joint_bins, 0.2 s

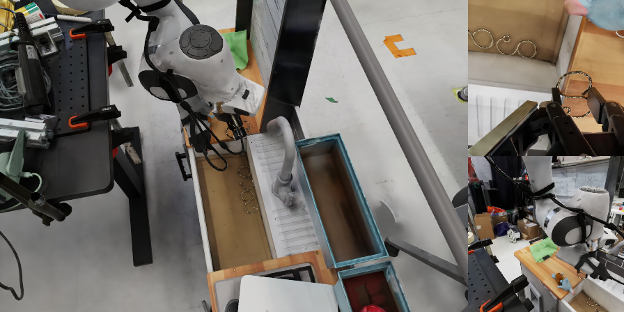R joints -21 61 9 -102 -1 173 -29, 629 -116 204, 20 8 -98, -22 97 3, 35. Camera 549 -570 959, 7 45 -89, 99 -16 0

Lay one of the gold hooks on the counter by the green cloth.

140 128 125 127 130 130 137 0
